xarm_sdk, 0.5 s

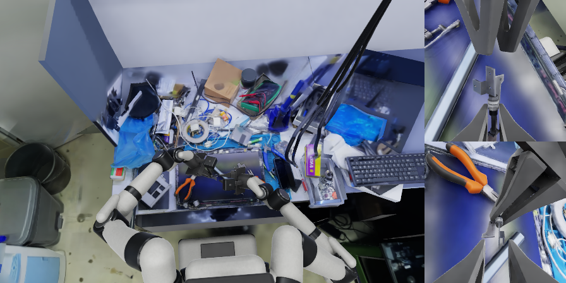R 362 -24 111, 31 79 -52, 90 -6 44, 19. L 386 27 81, -38 -59 -71, -89 43 13, 9. Camera 53 25 1246, 38 -2 -92, -6 -100 -1
right.set_servo_cartesian([362.3, -24.0, 110.8, 139.8, -46.8, 117.7])
right.set_gripper_position(180)
left.set_servo_cartesian([385.6, 26.6, 81.3, 169.9, -43.5, -108.6])
left.set_gripper_position(88)

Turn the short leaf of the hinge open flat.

right.set_servo_cartesian([368.7, -15.0, 100.2, 140.3, -47.2, 117.5])
right.set_gripper_position(136)
left.set_servo_cartesian([385.7, 26.6, 81.3, 170.0, -43.4, -108.8])
left.set_gripper_position(0)
